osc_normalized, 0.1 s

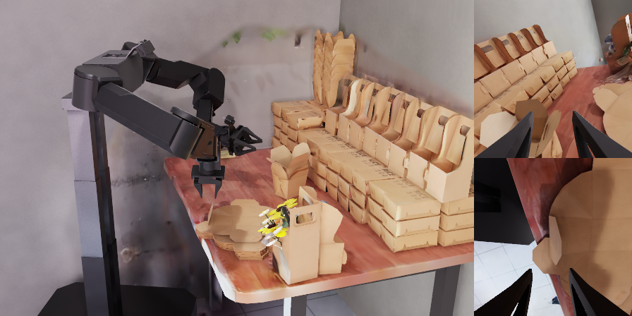R 307 -108 122, -3 17 -98, 100 9 -2, 40. L 440 133 213, 89 -46 0, -42 -81 -41, 42. Camera 563 -1705 835, -10 93 -34, 99 10 0

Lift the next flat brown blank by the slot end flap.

[-0.003, 0.001, -0.003, -0.002, 0.010, -0.004, 0.19, -0.034, -0.009, -0.041, 0.046, -0.047, -0.072, 0.12]
